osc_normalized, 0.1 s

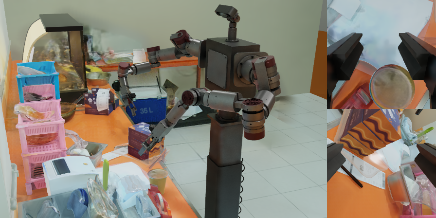R 429 -282 185, 10 94 -34, 52 24 82, 76. L 517 282 206, 39 -46 -80, -80 -59 -5, 42. Camera 936 1678 932, -32 -88 -34, -94 34 0

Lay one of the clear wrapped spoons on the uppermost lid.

[-0.007, 0.004, 0.002, 0.000, 0.000, 0.000, -0.85, 0.057, 0.079, -0.002, 0.013, 0.015, -0.028, -0.17]
